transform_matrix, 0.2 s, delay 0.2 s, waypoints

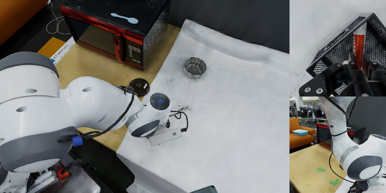R 534 -277 18, 1 0 -100, -85 53 -1, 17. Camera 286 -415 943, 34 29 -89, 65 -76 0
matrix: -0.527 -0.850 0.008 0.534 -0.850 0.527 -0.003 -0.277 -0.002 -0.008 -1.000 0.018; gripper: 0.017

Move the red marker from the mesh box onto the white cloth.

matrix: -0.530 -0.848 0.002 0.519 -0.848 0.530 0.006 -0.269 -0.006 0.002 -1.000 0.050; gripper: 0.000
